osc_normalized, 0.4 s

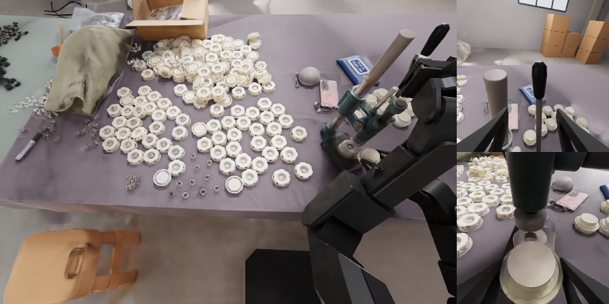R 482 -90 97, 79 51 -34, 55 -83 1, 63. L 564 -51 405, 95 -30 -12, -28 -95 12, 55. Camera 191 357 699, 44 5 -90, 5 -100 -3

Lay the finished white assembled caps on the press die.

[0.002, -0.002, 0.005, 0.003, 0.002, -0.007, 0.55, 0.114, -0.122, 0.005, -0.035, 0.014, 0.055, -0.10]
